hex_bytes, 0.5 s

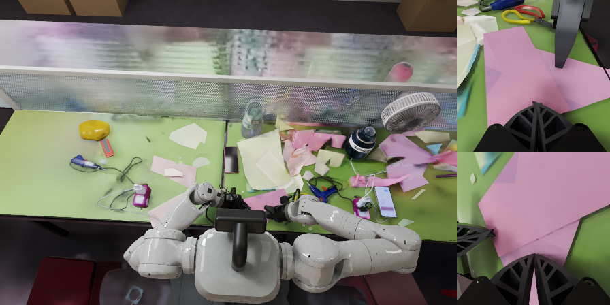R 174 1202 376, -56 81 17, 78 58 -22, 0. L 99 1204 419, 79 61 -2, -3 1 -100, 0. Camera 1212, 1 86 51, 100 -1 0

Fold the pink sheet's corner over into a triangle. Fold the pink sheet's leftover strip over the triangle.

7D47D37FF8038107FDFFF8098297C380980D80BFFF
